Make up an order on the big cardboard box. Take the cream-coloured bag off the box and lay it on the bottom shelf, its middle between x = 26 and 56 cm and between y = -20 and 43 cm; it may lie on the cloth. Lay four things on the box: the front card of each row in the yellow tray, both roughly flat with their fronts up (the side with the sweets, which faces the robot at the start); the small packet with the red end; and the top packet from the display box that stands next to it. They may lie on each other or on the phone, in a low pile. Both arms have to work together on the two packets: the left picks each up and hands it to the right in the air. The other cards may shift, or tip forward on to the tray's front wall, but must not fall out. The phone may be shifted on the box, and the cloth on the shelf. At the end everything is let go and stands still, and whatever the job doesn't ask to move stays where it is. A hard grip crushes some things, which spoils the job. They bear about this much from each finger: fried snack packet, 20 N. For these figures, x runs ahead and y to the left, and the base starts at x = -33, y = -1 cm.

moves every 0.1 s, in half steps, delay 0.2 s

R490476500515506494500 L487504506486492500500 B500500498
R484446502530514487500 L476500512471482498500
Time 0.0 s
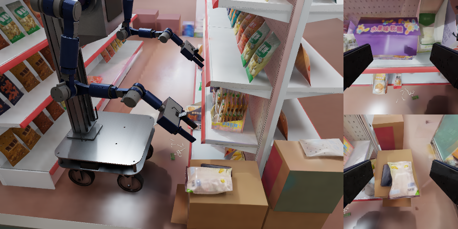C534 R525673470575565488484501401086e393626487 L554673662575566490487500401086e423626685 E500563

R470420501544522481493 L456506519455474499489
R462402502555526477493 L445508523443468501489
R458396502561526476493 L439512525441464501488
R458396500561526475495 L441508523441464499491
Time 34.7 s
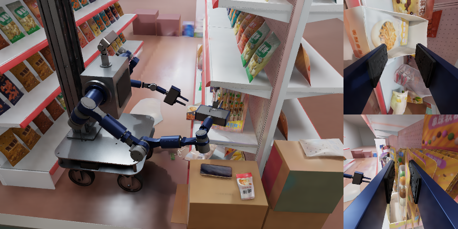C534 R564677542541505591591500459019e466697479 L533781709585551488551414494040e396735707 E500548

R500442500 L514480488501500510500
R500428500 L506492497
R500440500
R500458500
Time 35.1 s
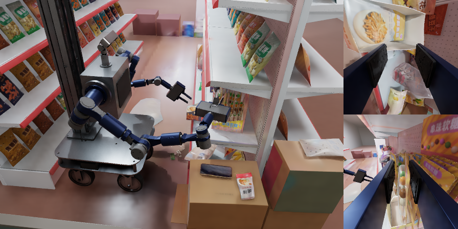C534 R564667542541506591591501459019e468693479 L537774706581557489557418494040e404740701 E500548

R500480500
R500494500
hold
hold
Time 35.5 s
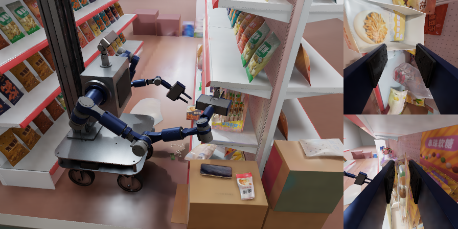C534 R564662542541505591591500459019e469689479 L537774706581557489557418494040e405740701 E500548

R475500496503500506490 L523510503
R450502493506502513490 L543520506
R422506490509502521490 L560522507
R403508484510502525490 L566522508
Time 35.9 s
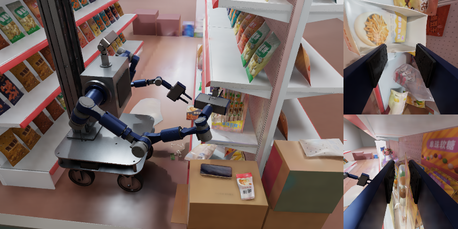C534 R559660542541505591591506459019e466694477 L541776707581558489558419494040e409740702 E500548

R398514465515508534490 L568520508
R397516449521514543490 L566522510
R397522435522520549490 L566524510
R400524424522524553490 L568522508
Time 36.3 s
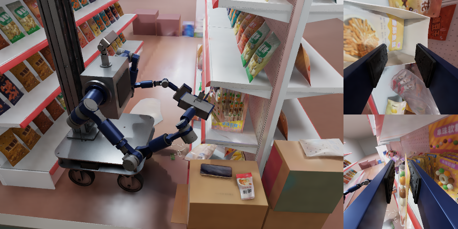C534 R538662535545505589583535456019e455710469 L554782709581558489558419494040e421741703 E500548

R421536417524528549490 L554520506
R439546414523532543490 L539518504
R468564406522538539490 L524522500
R489574401521540533490 L518522499
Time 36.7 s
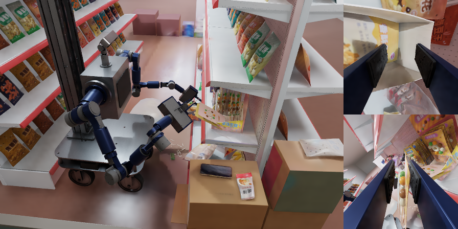C534 R521668518560509579553570452019e438722460 L566787711581558489558419494040e431740705 E500548

R508584396521544529490 L508522499
R516590394520546525490 L504518499
R520592392520546525490 L496514501
R520592394520546527490 L490510500
